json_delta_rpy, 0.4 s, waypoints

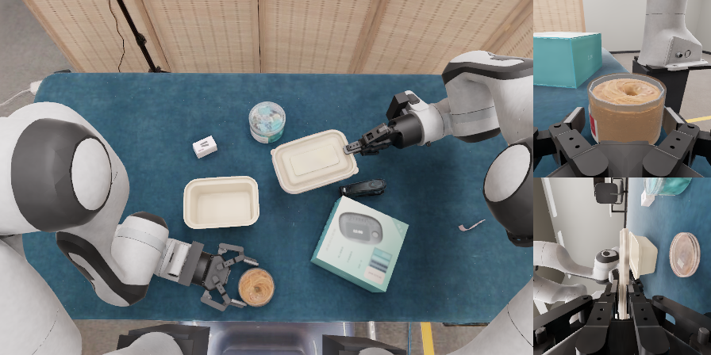R 502 -175 137, -36 93 -11, 3 -11 -99, 8. L 189 47 27, -21 -95 -21, -98 22 0, 85. Camera 143 3 845, 36 2 -93, 6 -100 0

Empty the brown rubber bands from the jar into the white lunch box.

{"right": {"position": {"x": 0.1, "y": 0.0, "z": 0.1}, "grip": 0.00}, "left": {"position": {"x": -5.6, "y": -6.9, "z": -5.6}, "rotation": {"roll": 2.0, "pitch": -0.7, "yaw": 0.0}, "grip": 0.95}}
